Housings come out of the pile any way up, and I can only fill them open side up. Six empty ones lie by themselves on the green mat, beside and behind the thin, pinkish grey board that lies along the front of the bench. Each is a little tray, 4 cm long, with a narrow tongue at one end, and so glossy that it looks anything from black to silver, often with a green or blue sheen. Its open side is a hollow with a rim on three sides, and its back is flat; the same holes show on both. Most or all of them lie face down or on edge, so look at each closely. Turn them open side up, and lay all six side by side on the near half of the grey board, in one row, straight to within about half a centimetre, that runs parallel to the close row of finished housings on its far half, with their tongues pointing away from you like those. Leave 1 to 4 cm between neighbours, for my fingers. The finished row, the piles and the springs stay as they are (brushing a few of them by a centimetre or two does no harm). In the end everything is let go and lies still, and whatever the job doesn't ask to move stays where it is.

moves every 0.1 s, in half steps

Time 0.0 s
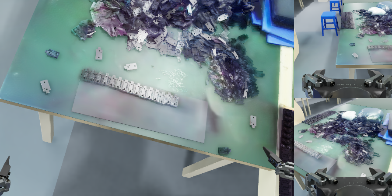C564 R630674304470558576593500537103e645626157 L466672287511560579599504484104e494639146

L504508511500506500460
L510516523500514498460
L522536553499532496460e377508540
L528554578499546494479e333510575
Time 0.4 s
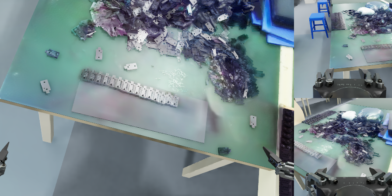C564 R630674304470558576593500537103e645626157 L470676295525559577594503467060e480640152

L528568588499552494491
L526570591501552492500
L523566585503548491500
L518564580503544491500
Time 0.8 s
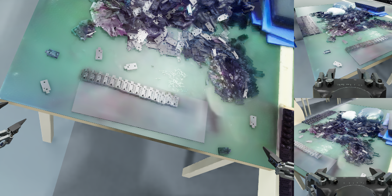C564 R630674304470558576593500537103e645626157 L477688312555555563575500434055e454644176

L519560574504540491500
L515554572506538491500
L514550565504534491500
L509546563504530491500
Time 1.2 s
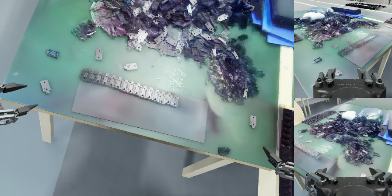C564 R630674304470558576593500537103e645626157 L483697326574548547554499416055e446648203

L510542557506526491500
L511540551504524491500e502500615
L504528534501514496500e492488579
L496518521502506498500
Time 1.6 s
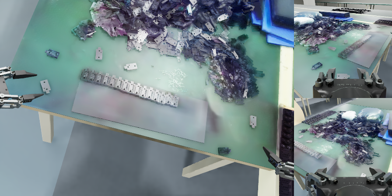C564 R630674304470558576593500537103e645626157 L485703334582543537541501409055e447648222

L495510507
L500504502e496494509
Le492494501
hold
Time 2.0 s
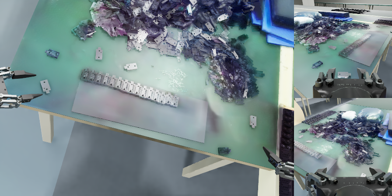C564 R630674304470558576593500537103e645626157 L485704335583542537541500409055e446648224

hold
hold
L512512508
L521526517
L523538516
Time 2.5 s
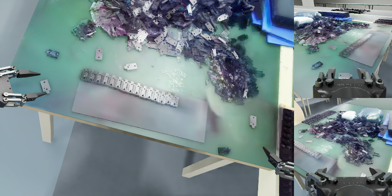C564 R630674304470558576593500537103e645626157 L488707337583542537540501408055e448649226

L516542511e504498524
L505534505e495492517
L498528498
L494516501
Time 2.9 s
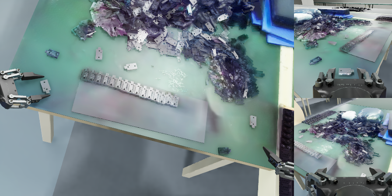C564 R630674304470558576593500537103e645626157 L489713338583542537540501408055e448649229

L498510500
L502506500
L500504498e492492501
Le490492502
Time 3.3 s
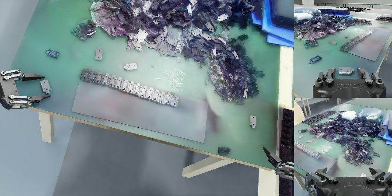C564 R630674304470558576593500537103e645626157 L489714338583542537540500408055e448648230

hold
hold
hold
L502506498
L500508500
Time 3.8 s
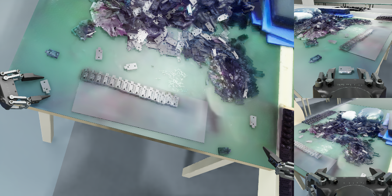C564 R630674304470558576593500537103e645626157 L489714338583542537540501409055e448648230

L500506500
L500504498
L500504498
L500504498
L500504498
L500504498
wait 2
L504500501
L509498503
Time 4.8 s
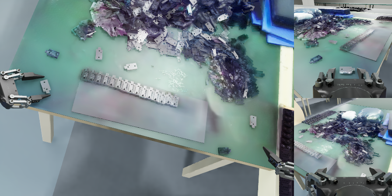C564 R630674304470558576593500537103e645626157 L489714339583542537541501409055e448648230

L508498501
L506500499
hold
hold
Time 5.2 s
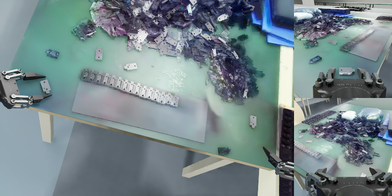C564 R630674304470558576593500537103e645626157 L490714339583542537541501409055e448648230

L502498500500500500460
L502498500500500500460
L500500500500500500460
L500500500500500500464
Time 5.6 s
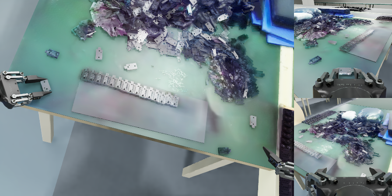C564 R630674304470558576593500537103e645626157 L490714339583542537540501409037e448648230

L500500500500500500464
L500500500500500500464
L500494500498500502490
L502490500
L510480498500498512490
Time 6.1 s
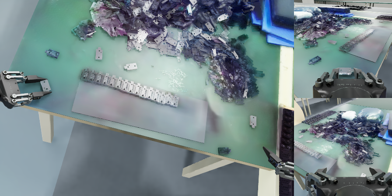C564 R630674304470558576593500537103e645626157 L490714338581545537541500409037e447647228

L518472499502496522490
L531460494505498530490
L540458495506498533490
L547458492513502538490
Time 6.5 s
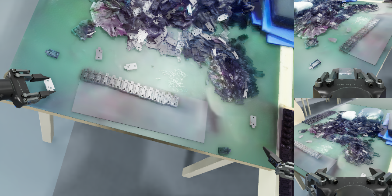C564 R630674304470558576593500537103e645626157 L493709338567562541544512411037e441643219

L552456493520506543490
L561456487527510550490
L567452488534514555490
L578450484541522560490
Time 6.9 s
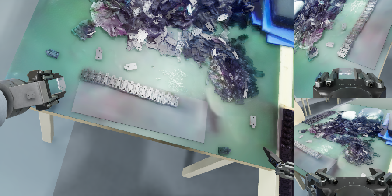C564 R630674304470558576593500537103e645626157 L501703337541575552527545415037e436638214

L580450484546526563490
L580454484549530560490
L576458484549532556490
L570468483548534552490
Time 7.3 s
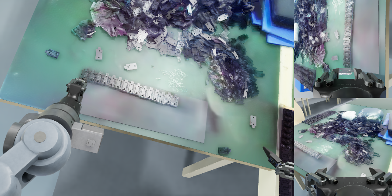C564 R630674304470558576593500537103e645626157 L513696335520566572483575436037e436637215

L569470486548536550490e515520495
L564478484550540550490e515520483
L566484480551544548490
L564490480555552545490
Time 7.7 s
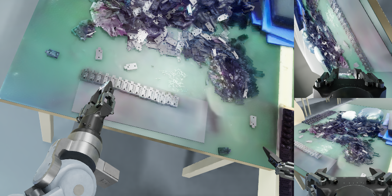C564 R630674304470558576593500537103e645626157 L527689333525541588441578481037e437639214

L562494481554558543490
L556502482552564541490e486482499
L557502488551568537490e490486512
L547508492549572534490
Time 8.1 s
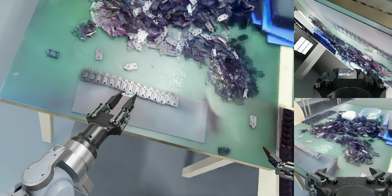C564 R630674304470558576593500537103e645626157 L542687328560518578428555543037e435636216

L545512492546574532490
L540516497544576531490
L544522498542578531490
L539530503538578532490
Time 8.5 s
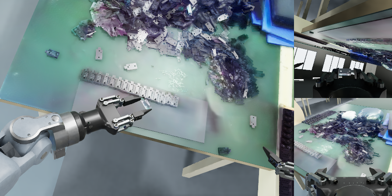C564 R630674304470558576593500537103e645626157 L554690324592515536461520590037e438636232

L539538503533578535490
L536558506525576536490
L534572508519572539490e593504642
L518574511509548529490e581506599
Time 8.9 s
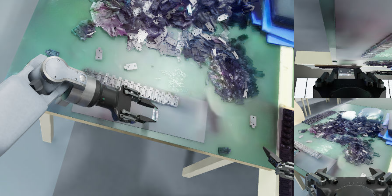C564 R630674304470558576593500537103e645626157 L563701322593536489512500599037e451637257

L509562515503524516490
L493554507500508510490
L497532505
L499516504502500502490
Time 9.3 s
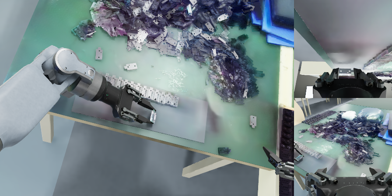C564 R630674304470558576593500537103e645626157 L563711323589542482519500598037e459638264

L500514502
L502508502
L500506502
hold
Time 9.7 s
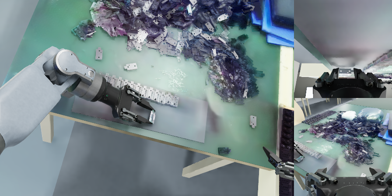C564 R630674304470558576593500537103e645626157 L563712323589542483519499598037e460639264

Le501492508
Le499492508
hold
hold
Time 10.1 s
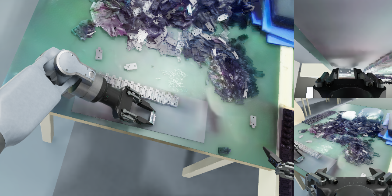C564 R630674304470558576593500537103e645626157 L563713323589542482520500598037e460638265

hold
hold
hold
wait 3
L500498500500502500518
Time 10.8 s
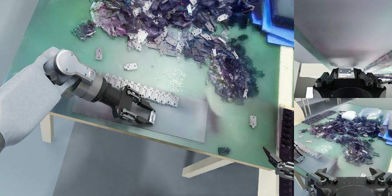C564 R630674304470558576593500537103e645626157 L563713323589542482520499598037e460638265

L500498500500502500518
L500500500500500500516
L502500498500500500505
L500494500
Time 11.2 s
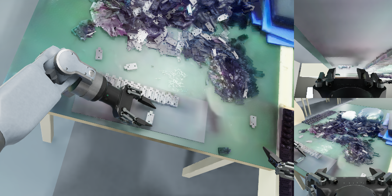C564 R630674304470558576593500537103e645626157 L563712323589542482520499598053e459637265

L496490501
L472480525500498510500
L452468551500494520500
L431468579503492528500
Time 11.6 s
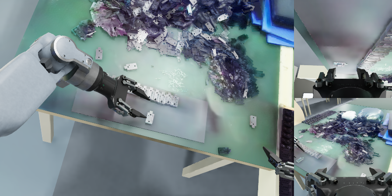C564 R630674304470558576593500537103e645626157 L556708330585551484517502599053e457632267

L420480586504492532500
L413490593504490536500
L409496594504488536500e500436543
L411498593504488534500e506436546
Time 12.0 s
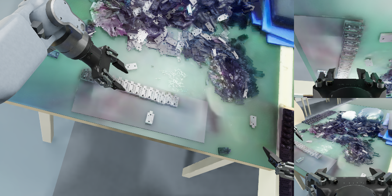C564 R630674304470558576593500537103e645626157 L539707348571570491509503600053e456622275

L411502595504488536500
L413504591506488533500
L418502586506488531500
L436504560502490524500e524458534
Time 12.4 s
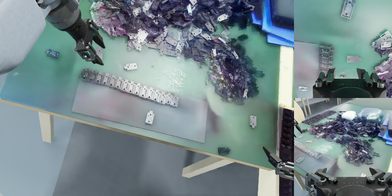C564 R630674304470558576593500537103e645626157 L524707364554584499501501600053e461613283

L461500542502492514500e519462527
L475504519501496508500
L489502506
hold
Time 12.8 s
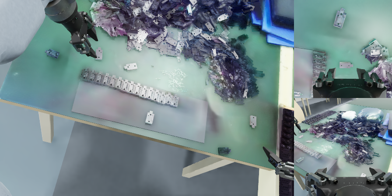C564 R630674304470558576593500537103e645626157 L519708368550586501498500600053e463609286

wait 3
L508512501
L514524501500504500500
L516532499
L508534499
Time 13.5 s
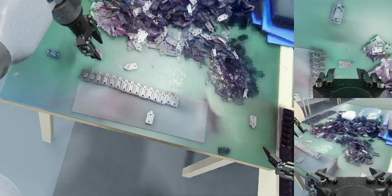C564 R630674304470558576593500537103e645626157 L523711368551586500501500600053e466611287

L500524500
L498516500e509494506
L498508500e505490507
L494502503
